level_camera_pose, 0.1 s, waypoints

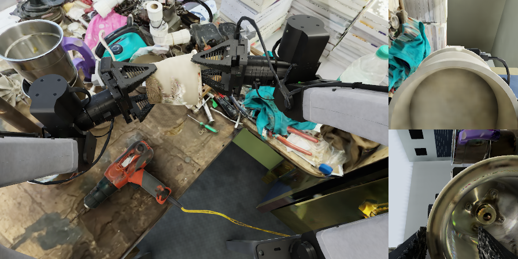R 24 347 307, -99 9 13, 8 100 -4, 45. L -71 390 296, 84 1 55, -1 -100 2, 91. Camera 633, 4 90 43, 100 -4 0
R506587327401509513508600496045 L482597324584501555499400502091

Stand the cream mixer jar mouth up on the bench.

R504584329402508517508600499045 L482598324583501555500400502050
